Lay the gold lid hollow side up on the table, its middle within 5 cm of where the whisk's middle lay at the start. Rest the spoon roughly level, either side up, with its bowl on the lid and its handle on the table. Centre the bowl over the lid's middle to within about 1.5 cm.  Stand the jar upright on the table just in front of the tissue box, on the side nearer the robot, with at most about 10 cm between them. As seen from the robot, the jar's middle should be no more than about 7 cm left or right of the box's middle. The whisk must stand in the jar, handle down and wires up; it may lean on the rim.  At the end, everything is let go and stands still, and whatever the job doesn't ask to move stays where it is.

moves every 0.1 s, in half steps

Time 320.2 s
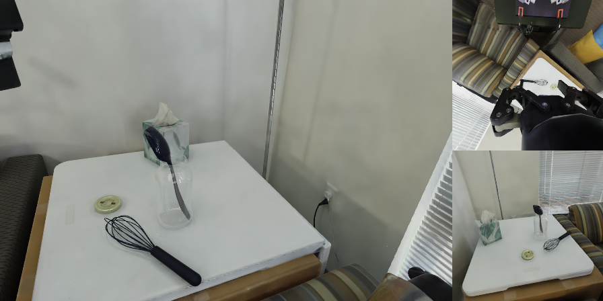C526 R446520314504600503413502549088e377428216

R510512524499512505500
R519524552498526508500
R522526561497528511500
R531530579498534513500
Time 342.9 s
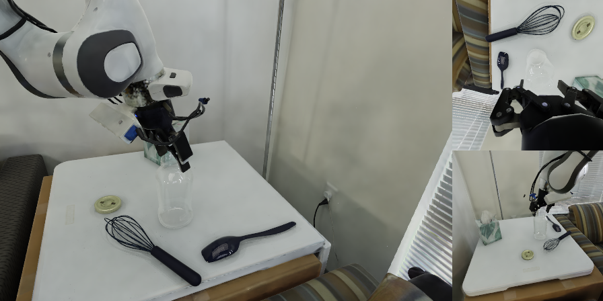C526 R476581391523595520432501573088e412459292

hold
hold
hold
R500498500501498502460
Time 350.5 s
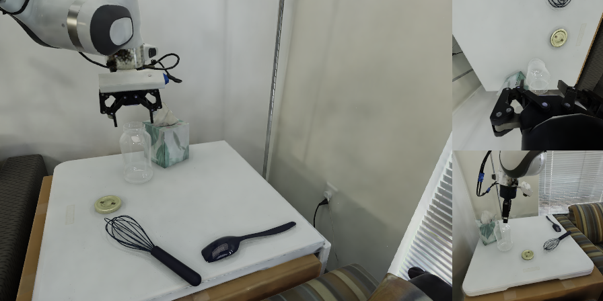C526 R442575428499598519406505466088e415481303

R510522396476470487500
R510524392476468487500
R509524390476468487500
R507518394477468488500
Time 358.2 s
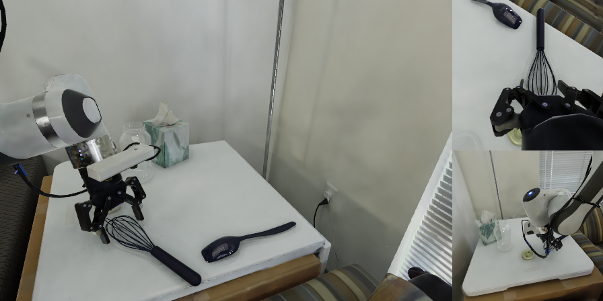C526 R451616371535591478446500416088e411474301

R502500499500500500460
R501500497501500502460
R501500497501500502460
R499500498501500502460
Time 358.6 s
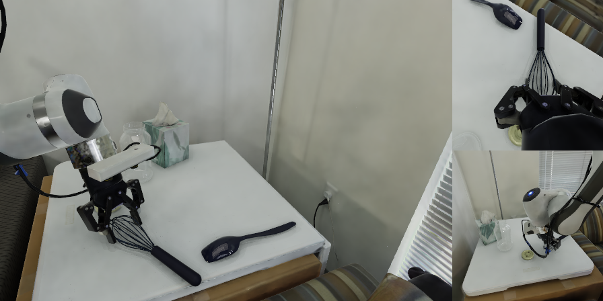C526 R452616371535591478446500416067e411474301

R498500497498500501460
R498500497498500501460
R498500497498500501460
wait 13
R495456512505506501490
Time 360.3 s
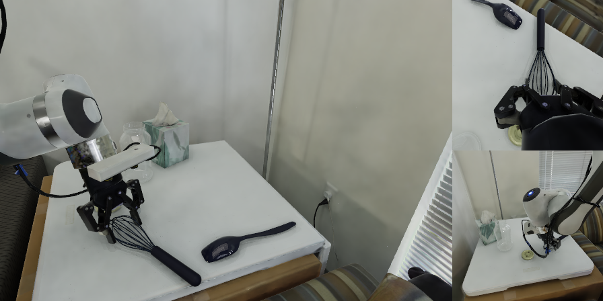C526 R451616371534591478446500416067e411473301

R495412526512512500490
R492374542523522500490
R493346551531530498490
R492348545536536497490
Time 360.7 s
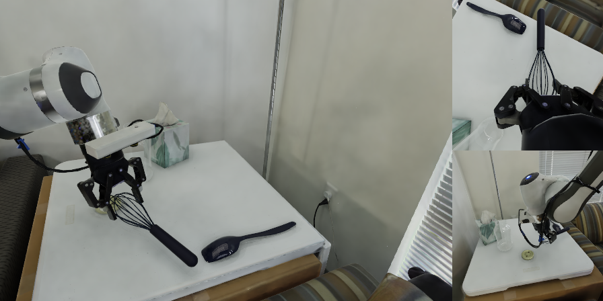C526 R451602378533593485439508421067e410467298

R489362537538540498490
R486384531541542499490
R484398533546542499490
R485406534547542500490
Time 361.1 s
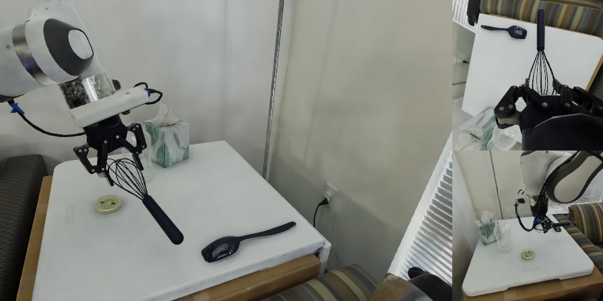C526 R450587384532595494427520434067e408458292

R488406535547542500490
R491404536548542499490
R491402536547542497490
R489402537547542497490
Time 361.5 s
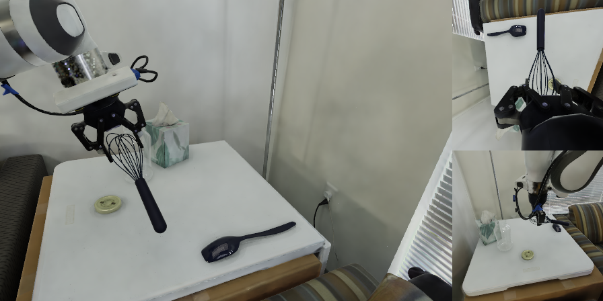C526 R449576390532594508416532456067e406452288

R489400537547540497490
R489398537547540497490
R492398537547540497490
R492398537547540497490
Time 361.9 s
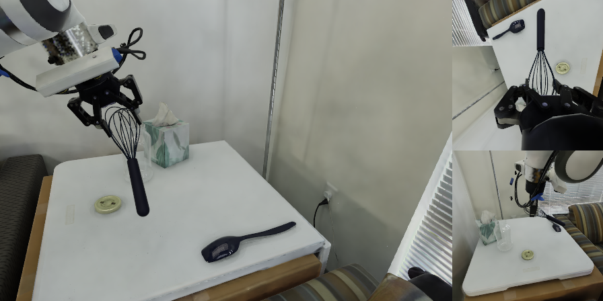C526 R448562398536591521410540484067e401447284

R492398537547538497490
R492398537547538497490
R492398537547538497490
R490398538547538497490
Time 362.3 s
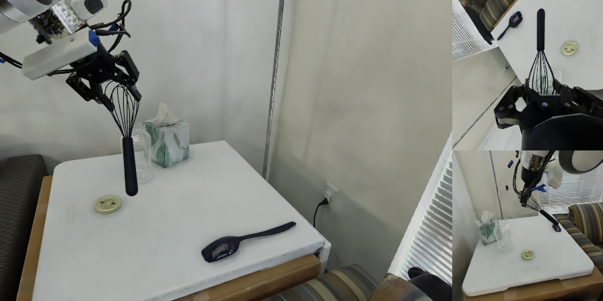C526 R448549404543584532410542511067e397444281

R491398540547538497490
R491398543549538496490
R493396546549538496490
R493396551549536496490
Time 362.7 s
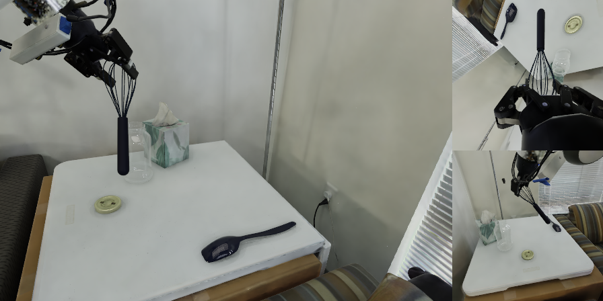C526 R446538409552576539415539537067e392442280

R492394553548536499490
R493400555547536497490
R494404557547538497490
R494414564546540496490
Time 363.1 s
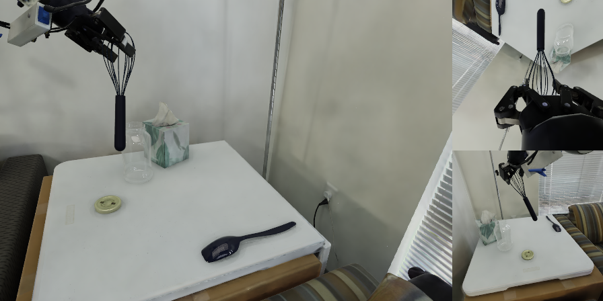C526 R445526415559567544424528559067e388442280

R493426574546540496490
R492446588545538494490
R492462593543534493490
R495472586535526493490
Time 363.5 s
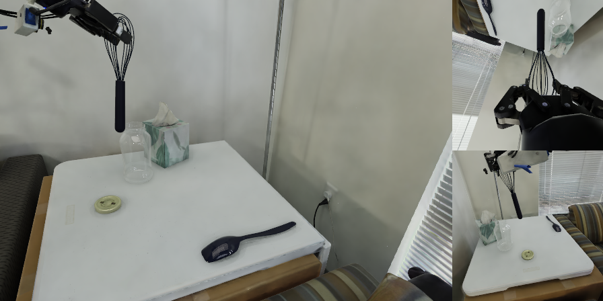C526 R444520423568559544437515577067e384446285

R497478581530520492490
R498478571525516492490
R498478564523514491490
R496478556519512493490
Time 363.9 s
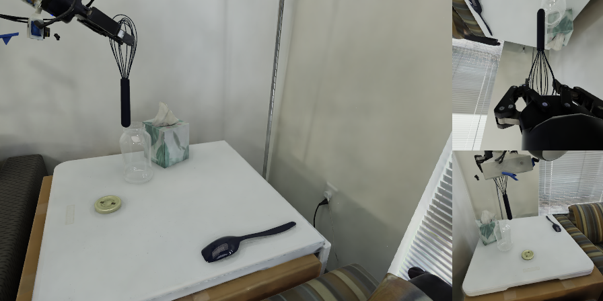C526 R443521430572555543445508583067e382452291

R495478550516510493490
R494478545515508494490
R492478542516508495490
R492480542516506495490
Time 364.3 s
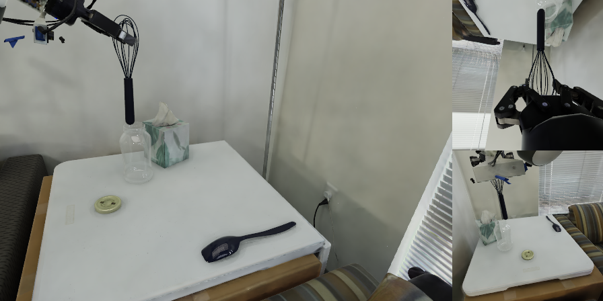C526 R444521433574552542448506585067e381455294

R492480537514506496490
R491480531511504496490
R492478526510502497490
R492478521508502498490
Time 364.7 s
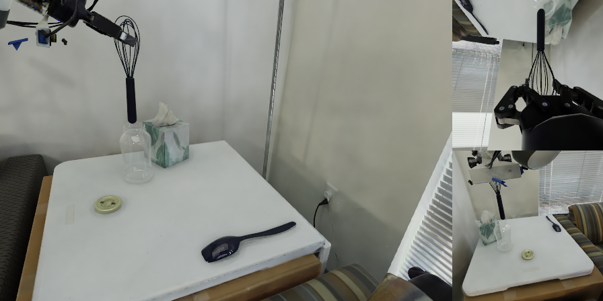C526 R444521436575550542449504586067e380457296

R491476520508502498490
R491476517508502498490
R490482515506502499490
R493490509
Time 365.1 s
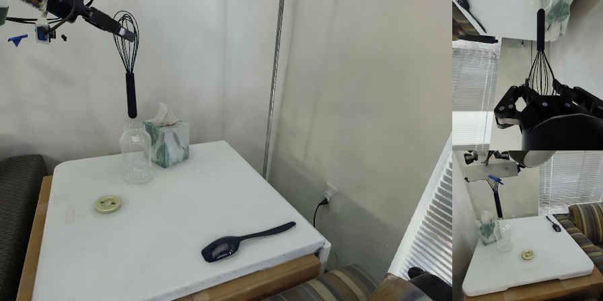C526 R443519438576548543450502587067e379458296

R498498504
hold
hold
hold
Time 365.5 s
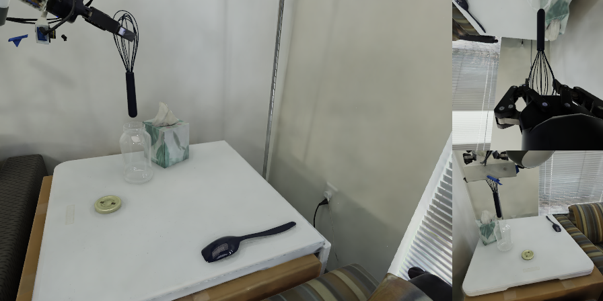C526 R442518438577548543450501587067e379459297

hold
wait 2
R500530500
R500560500
R500586500
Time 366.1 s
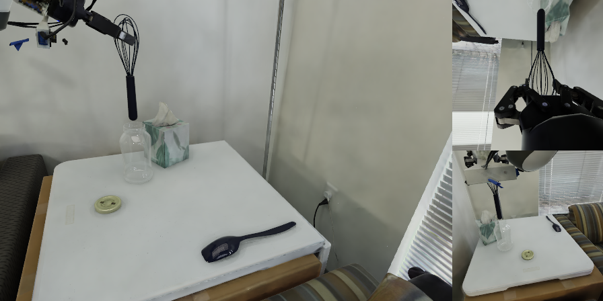C526 R443522438577548542451501587067e379460298

R498602501
R499592503
R498588504
R499584505502494496490
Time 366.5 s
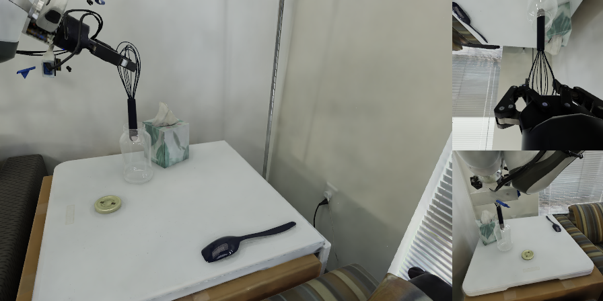C526 R443538437577549540453502588067e378466302

R499576505502494496490
R499580505502494496490
R498578508501494497490
R499574510503494498490
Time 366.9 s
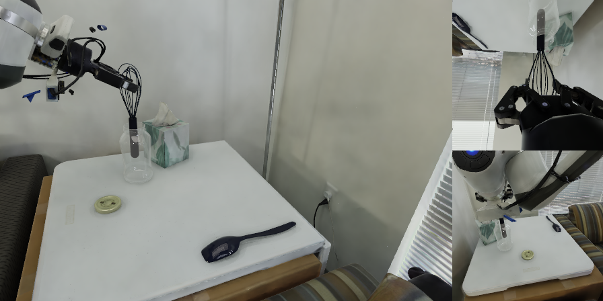C526 R443550436577549539454502589067e377471304

R498550513503492498490
R499542514503492498490
R499534514502492496490
R499532514502492496490
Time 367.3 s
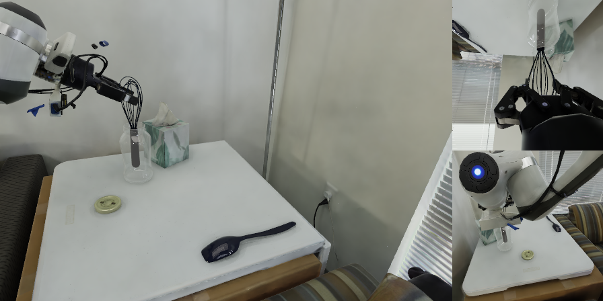C526 R443558436578549540454502589067e376476306

R498530513502492496490
R498526513502492499490
R500522512502492499490
R500520512502492499490
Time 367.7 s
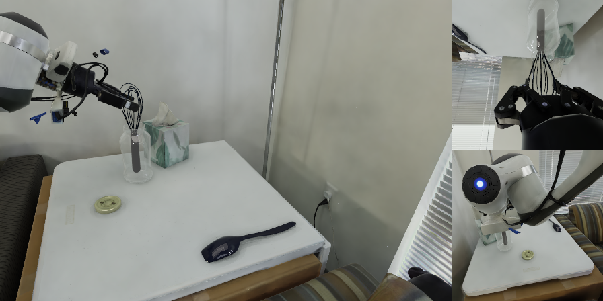C526 R442562437578549540453502588067e376478307

R500520512502494499490
R501520509502494499490
R501516509502494499490
R501510509502494499490
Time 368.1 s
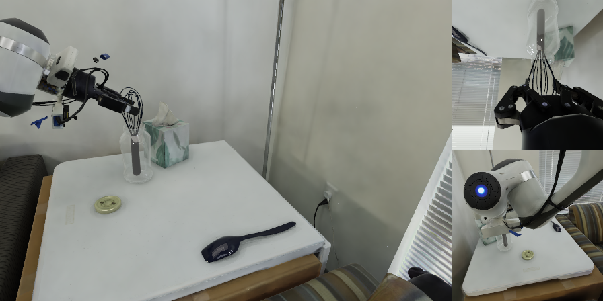C526 R442565437578549540453502589067e376480308

R502504511502492499490
R502502511502492499490
R501502509502492499490
R501502509502494499490
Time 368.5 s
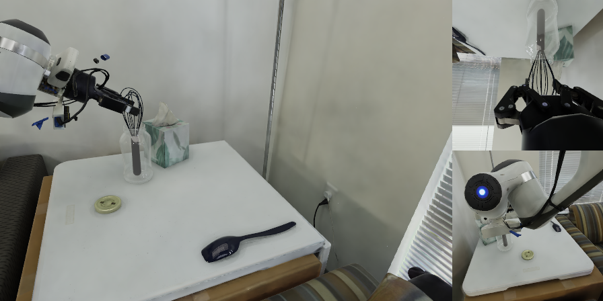C526 R442565437577548541452502588067e376481308

R501502506
R502502503
hold
hold
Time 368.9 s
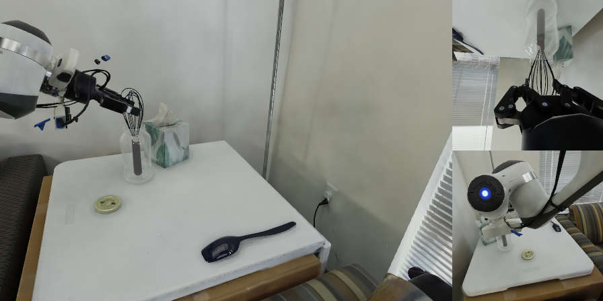C526 R442565438577548542451502587067e376481308

hold
hold
hold
hold
R500500500500500500522
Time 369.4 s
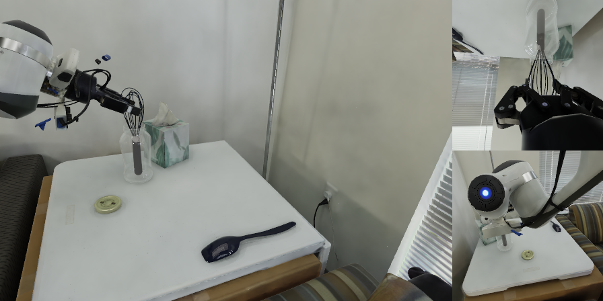C526 R443565438577548542451502587067e377481308

R499500498500500500522
R499500498500500500522
R499500498500500500514
R476488484
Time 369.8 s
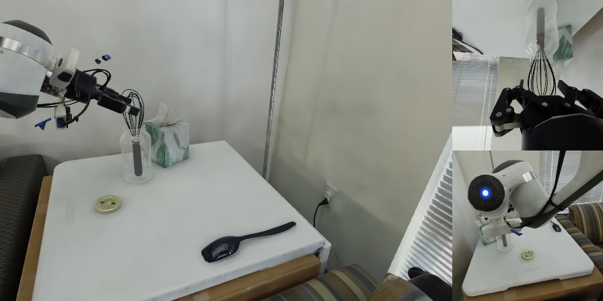C526 R442565438577548543451501587088e376480308

R452474470499502503500
R441468463
R441486435498504504500
R451510413495508503500
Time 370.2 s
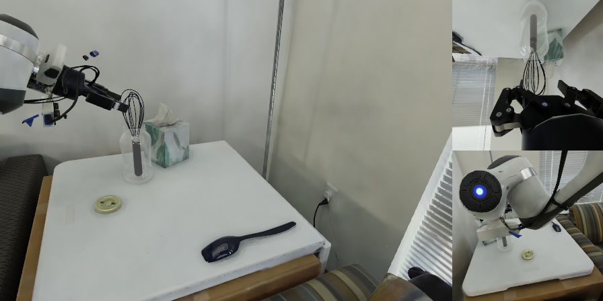C526 R434563438575548545449499586088e373478307

R465526402493510504500
R481546402493512504500
R494556404495512503500
R503564407495512503500
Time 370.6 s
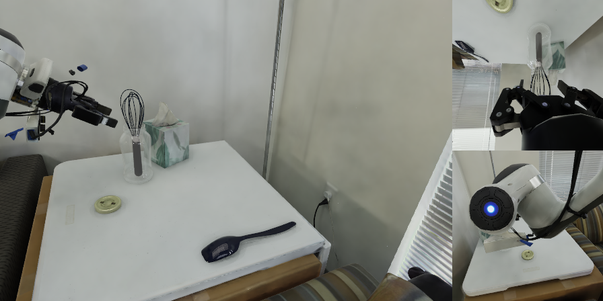C526 R431570429576550542452499588088e369475305

R504548425495510503500
R503550431497508502500
R502558433498506504500
R500570430498506504500
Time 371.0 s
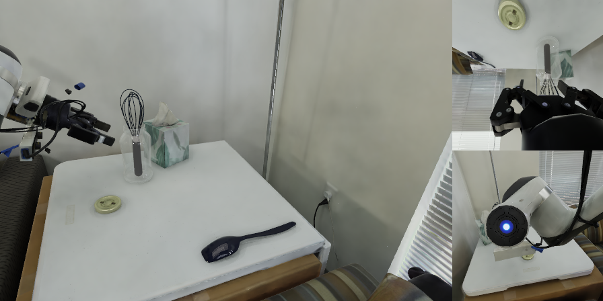C526 R432580420576552538455500589088e367475305

R500558442497506502500
R503562442497506502500
R501564443498504504500
R504570440498504504500
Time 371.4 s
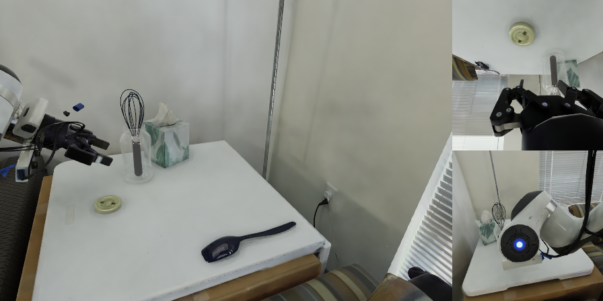C526 R432591413576554536457500591088e366478305

R503558447
R504550451498504501500
R502542457
R502536460498504501500
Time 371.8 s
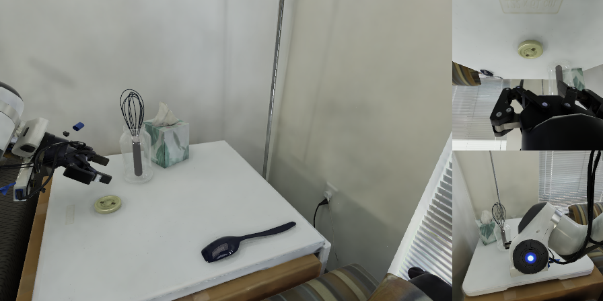C526 R433599408576555534459500591088e365482306

R501530462
R501524467
R500518469
R500516472
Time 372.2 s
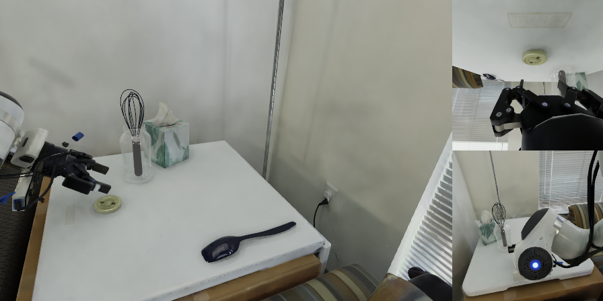C526 R433604405576556534460500592088e364484307

R500514472500502500500
R501512474
R501512474
R502508476
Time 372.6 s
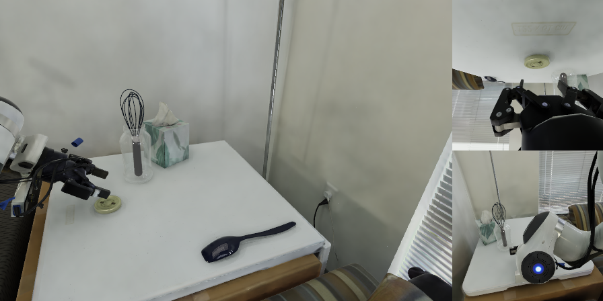C526 R433606403576556533460499592088e364485307

R501504478
R500500481
R500496484
R500496484
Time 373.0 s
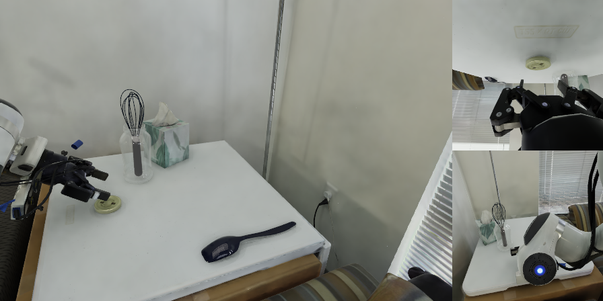C526 R433607402576556533460499592088e363485307

R501496486
R500496488
R500496493
R500496496
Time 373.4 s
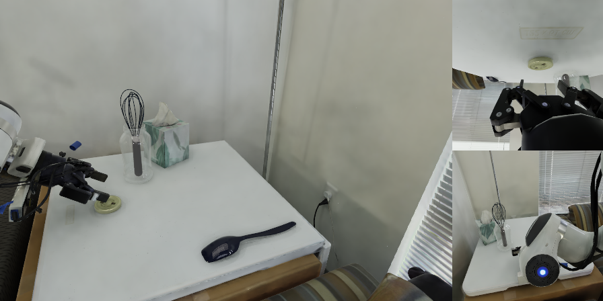C526 R433607401576555533460500592088e362485307

hold
hold
hold
hold
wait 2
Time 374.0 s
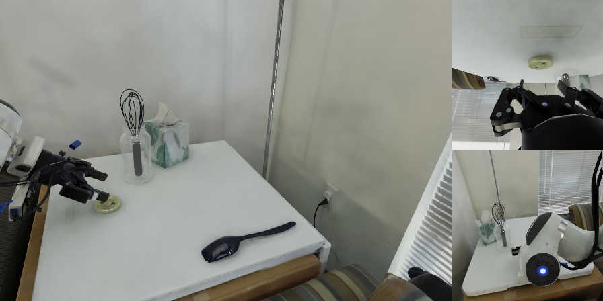C526 R433606401576556533461500592088e362485306

hold
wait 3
R498520501
R498532501
R499542503
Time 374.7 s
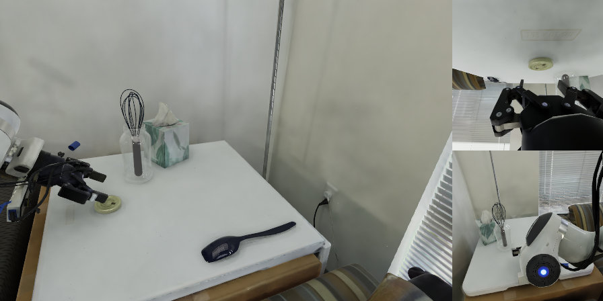C526 R432607400576556533460500592088e362485306

R503546505
R507546508
R507542512
R506540518
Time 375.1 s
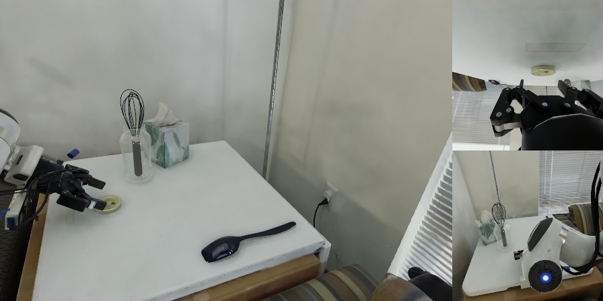C526 R432611398576557532461501592088e362487307

R507538519
R506538522
R508536521
R508530521
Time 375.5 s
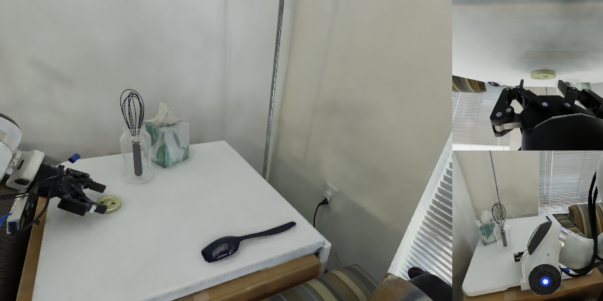C526 R432614399576557532461501592088e362489308

R507526519
R507522519
R506520518
R506518518
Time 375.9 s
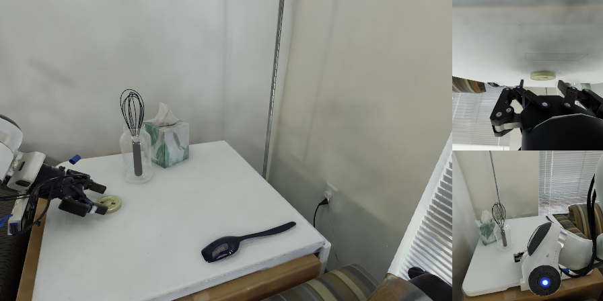C526 R432615399576556532460501592088e362490308

R506518518
R505516516
R504514511
R501508506
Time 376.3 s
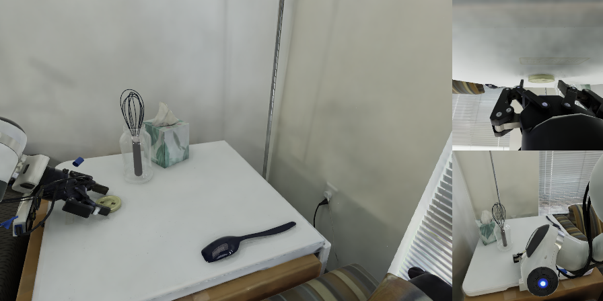C526 R433617401576556533460500592088e363493309

hold
hold
R499494498
R500494496
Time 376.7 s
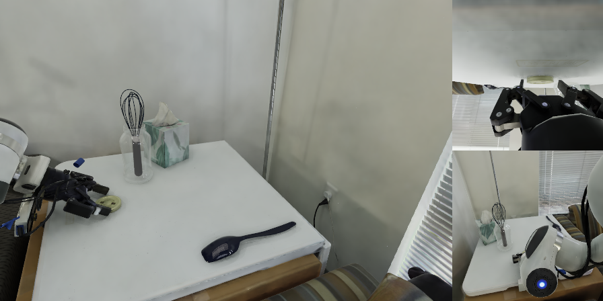C526 R432618401576556533460499592088e363494309

R500496496
R500496496
R500496496
R500496496
R500496496
R500496496
R500496496
R500496496
R500496496
R500496496
R500496496
R500496496
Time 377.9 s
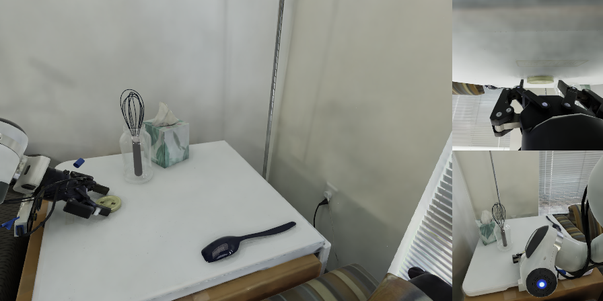C526 R432618401576556533460499592088e363494309

R501494497497502499460
R501496497498502501460
R499496498498500501460
R499500498498500501460
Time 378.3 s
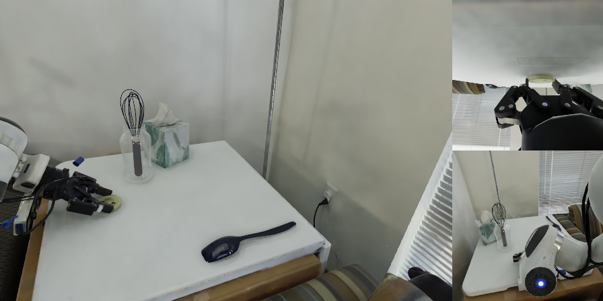C526 R433617401576556532461500592065e363493309

R499502498500500500460
R500502500500500500460
R501502502500500500460
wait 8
R503468501495500499490
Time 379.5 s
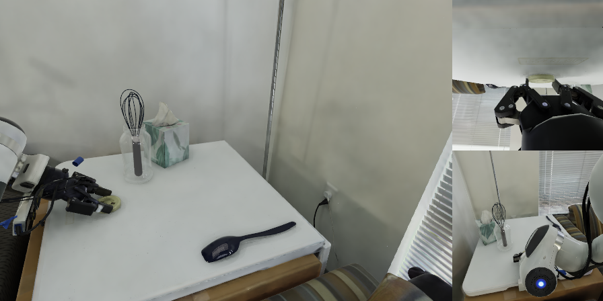C526 R432617401576556532461501592065e363492309

R503436498489500497490
R520414479478500494490
R536406455469500491490
R550428431463502489490
